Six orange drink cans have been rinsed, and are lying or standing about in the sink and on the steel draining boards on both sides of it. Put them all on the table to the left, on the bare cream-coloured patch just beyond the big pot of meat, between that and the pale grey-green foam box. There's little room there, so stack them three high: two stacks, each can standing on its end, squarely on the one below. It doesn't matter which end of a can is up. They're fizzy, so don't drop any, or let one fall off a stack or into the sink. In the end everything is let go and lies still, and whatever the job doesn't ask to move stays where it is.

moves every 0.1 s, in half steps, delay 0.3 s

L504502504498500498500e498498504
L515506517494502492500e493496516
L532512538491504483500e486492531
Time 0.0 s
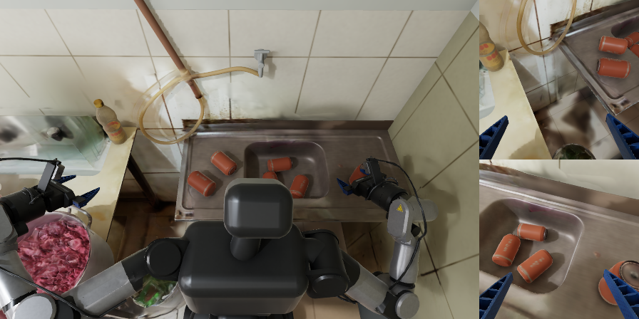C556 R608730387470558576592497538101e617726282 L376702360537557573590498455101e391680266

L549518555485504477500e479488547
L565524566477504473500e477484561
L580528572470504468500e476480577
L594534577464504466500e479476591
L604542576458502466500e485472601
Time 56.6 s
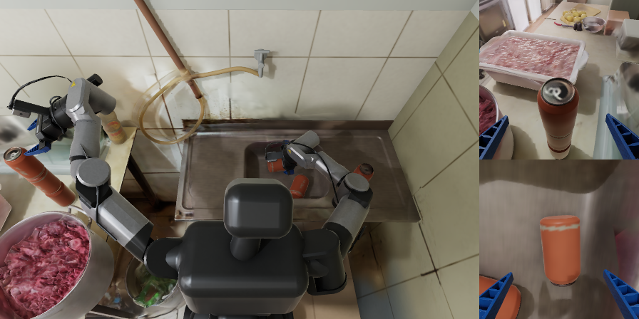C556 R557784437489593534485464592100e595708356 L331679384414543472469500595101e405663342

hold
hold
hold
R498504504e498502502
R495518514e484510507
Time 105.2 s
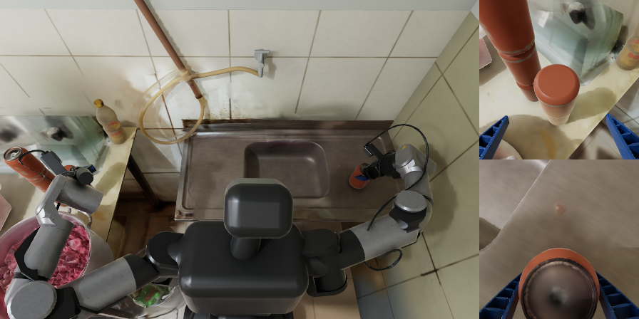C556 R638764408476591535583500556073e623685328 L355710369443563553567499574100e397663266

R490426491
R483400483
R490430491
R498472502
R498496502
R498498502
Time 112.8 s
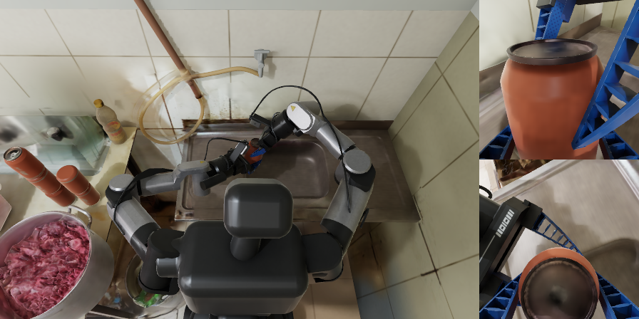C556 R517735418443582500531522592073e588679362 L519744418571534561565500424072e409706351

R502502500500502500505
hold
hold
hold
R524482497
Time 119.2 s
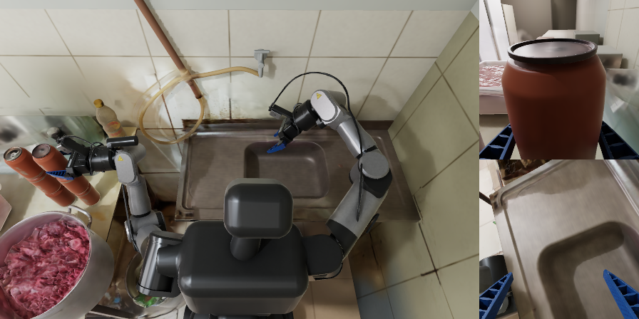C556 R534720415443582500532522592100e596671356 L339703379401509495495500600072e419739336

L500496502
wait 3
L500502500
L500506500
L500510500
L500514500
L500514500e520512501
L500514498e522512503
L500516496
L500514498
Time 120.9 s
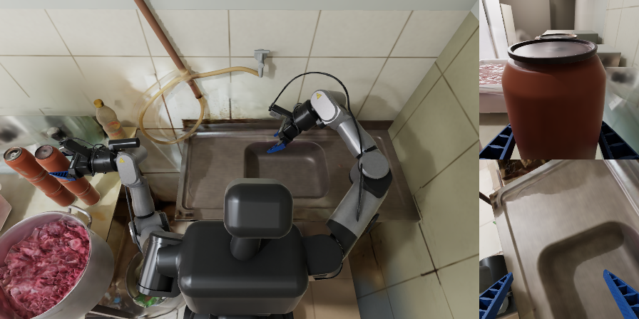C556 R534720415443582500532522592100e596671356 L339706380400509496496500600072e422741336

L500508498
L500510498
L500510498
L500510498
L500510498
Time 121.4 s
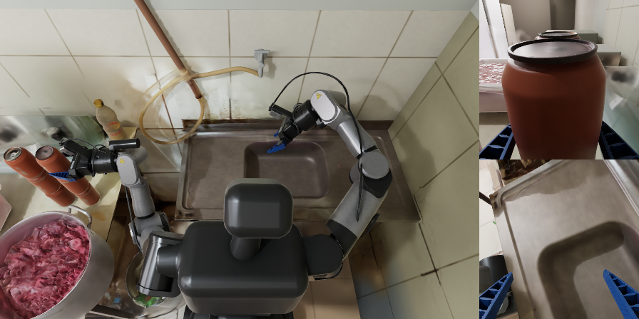C556 R534720415443582500532522592100e596671356 L339707380400509496496500600072e422742336

L500510498
L500510498
L500512498e512506499
L500514498e512508499
L500516498
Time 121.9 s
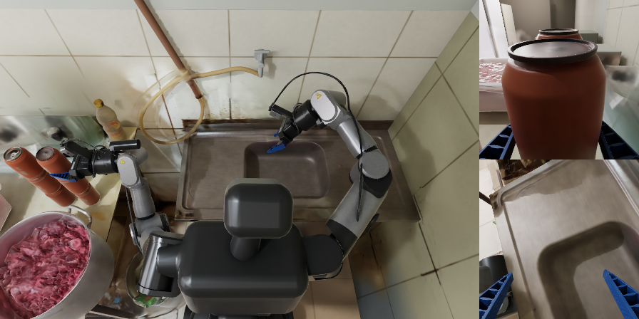C556 R534720415443582500532522592100e596671356 L339708379400508496495500600072e423742335

L500516498
L500518498
L500518498
L500518498
L500500500500500500490
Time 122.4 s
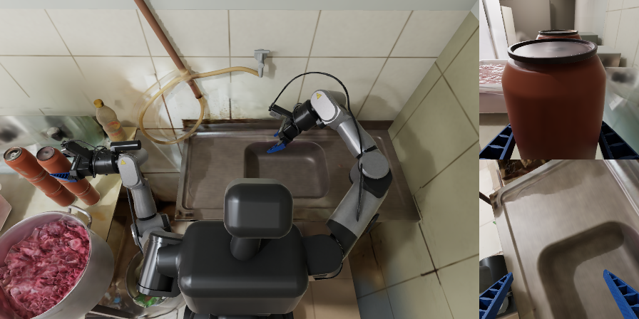C556 R534720415443582500532522592100e596671356 L339708380400507496496500600072e424743335

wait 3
L500502500500500500531
L500502500500500500531
L500502500500500500523
L500502500500500500505
hold
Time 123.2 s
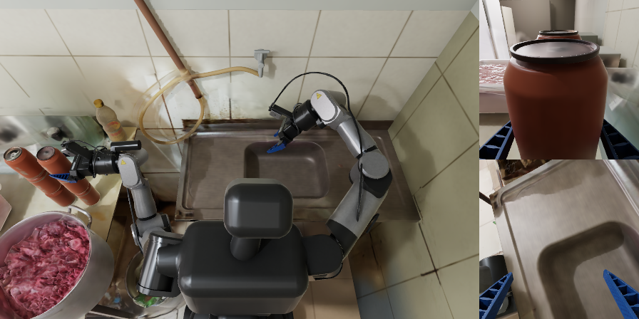C556 R534720415443582500532522592100e596671356 L339708380400507496496499600097e424743335

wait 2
L526472501
L554444503
L568424506
L568426506
L568426506e545468556
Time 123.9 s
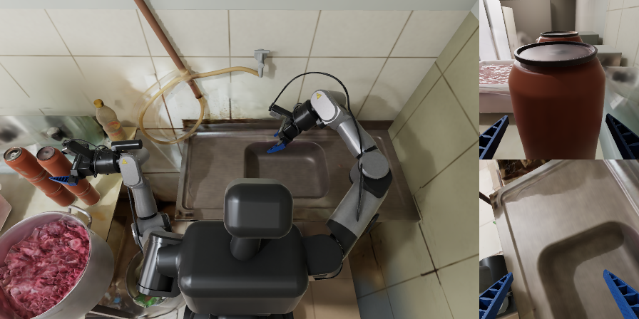C556 R534720415443582500532522592100e596671356 L342705379400507495495501600101e425742337

L568426506e555466559
L540458506
L514486503
hold
hold
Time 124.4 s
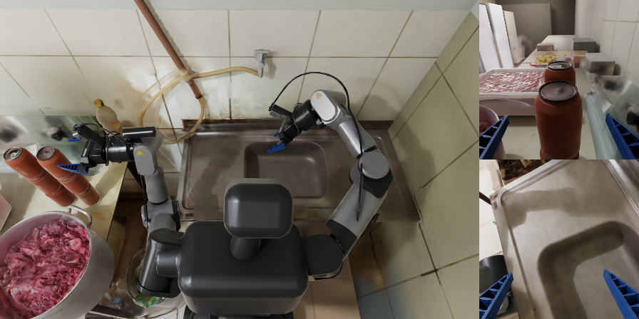C556 R534720415443582500532522592100e596671356 L358687381400506496496500600101e432736348

hold
hold
hold
hold
hold
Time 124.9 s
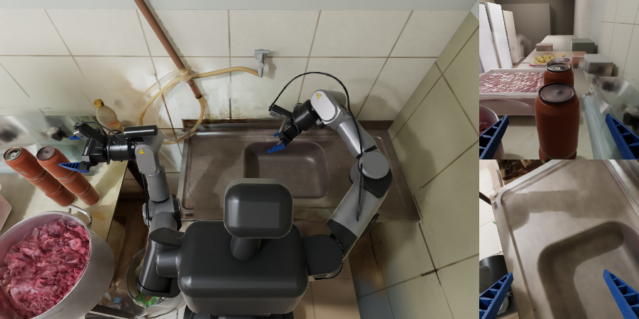C556 R534720415443582500532522592100e596671356 L359687381400507496496500600101e433735349

hold
hold
hold
hold
hold
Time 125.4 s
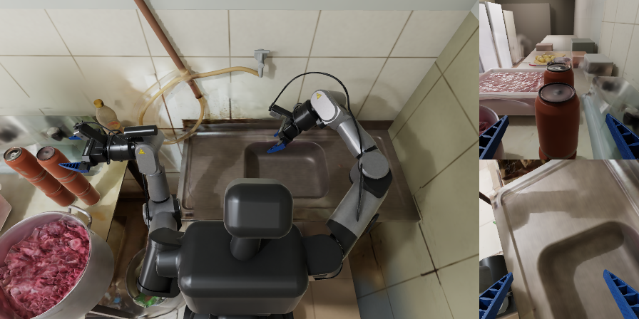C556 R534720415443582500532522592100e596671356 L359687381400507496496499600101e433735349

hold
hold
hold
hold
hold
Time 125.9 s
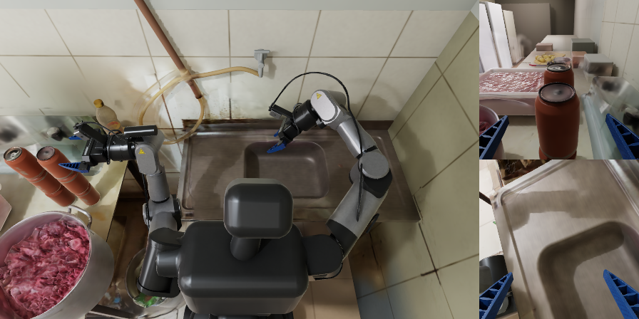C556 R534720415443582500532522592100e596671356 L359687381400507496496499600101e433735349

done
